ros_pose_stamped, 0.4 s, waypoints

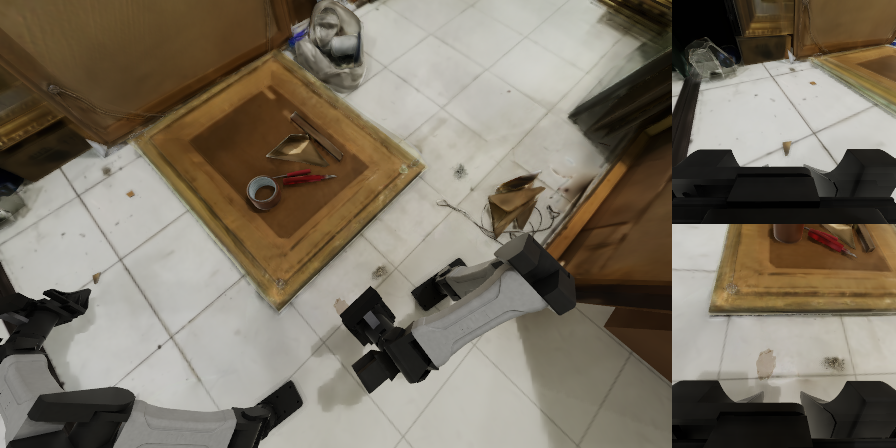R 62 -49 78, 62 6 -78, 15 -99 5, 54. L 550 601 56, 84 -24 -49, -26 -97 3, 53. Camera 120 14 780, 28 -19 -94, -55 -84 1
right_pose: {position: {x: 0.0623, y: -0.0487, z: 0.0782}, orientation: {x: -0.941, y: -0.077, z: -0.329, w: 0.002}}
right_gripper: {position: 0.0543}
left_pose: {position: {x: 0.5504, y: 0.6015, z: 0.0562}, orientation: {x: 0.856, y: -0.104, z: 0.501, w: 0.078}}
left_gripper: {position: 0.0529}

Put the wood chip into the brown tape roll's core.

right_pose: {position: {x: 0.0637, y: -0.0476, z: 0.0837}, orientation: {x: -0.939, y: -0.058, z: -0.340, w: 0.008}}
right_gripper: {position: 0.0537}
left_pose: {position: {x: 0.5511, y: 0.6020, z: 0.0592}, orientation: {x: 0.855, y: -0.104, z: 0.503, w: 0.075}}
left_gripper: {position: 0.0528}
